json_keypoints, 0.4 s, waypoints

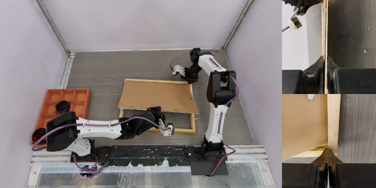R 432 -273 36, 6 25 -97, 100 -9 4, 0. L 194 -62 155, 57 -72 -39, -52 5 -86, 6. Camera -172 15 954, 50 2 -87, -1 -100 -2
{"right": {"points": [425.2, -302.5, 151.8, 422.2, -271.8, 35.5, 442.1, -273.5, 36.2]}, "left": {"points": [125.7, 25.2, 201.5, 187.4, -60.9, 143.6, 201.1, -62.2, 166.2]}}

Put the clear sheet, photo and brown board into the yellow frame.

{"right": {"points": [421.8, -302.0, 147.1, 413.4, -271.3, 30.9, 433.3, -273.0, 30.8]}, "left": {"points": [125.7, 26.1, 199.5, 179.3, -68.5, 147.6, 189.7, -70.0, 165.1]}}
